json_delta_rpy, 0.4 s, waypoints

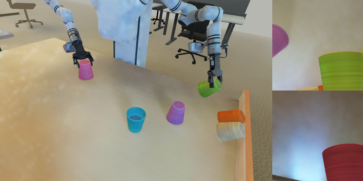R 336 48 138, 44 77 -46, -87 49 -1, 59. L 135 646 145, 45 38 -81, -84 48 -24, 59. Camera 852 616 513, -73 -37 -58, -50 86 8

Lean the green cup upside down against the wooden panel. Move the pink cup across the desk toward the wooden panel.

{"right": {"position": {"x": -7.3, "y": 89.1, "z": -11.3}, "rotation": {"roll": 0.5, "pitch": 0.5, "yaw": 12.2}, "grip": 0.75}, "left": {"position": {"x": -20.2, "y": 79.8, "z": -27.1}, "rotation": {"roll": -1.1, "pitch": 9.2, "yaw": 20.6}, "grip": 0.77}}
